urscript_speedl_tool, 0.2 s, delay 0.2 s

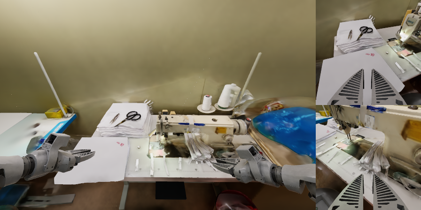R 289 581 383, -42 66 62, 83 0 56, 26. L -325 511 391, 27 67 70, 93 0 -36, 21. Base. Camera 664, 0 53 85, 100 1 0

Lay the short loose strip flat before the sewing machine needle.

speedl(in_tool([-0.055, 0.025, 0.090, 0.03, -0.04, -0.01]), a=5) # right
rq_move(198) # right
speedl(in_tool([0.000, 0.000, 0.000, 0.00, 0.00, 0.00]), a=5) # left
rq_move(207) # left
set_base([0.000, 0.000, 0.00])
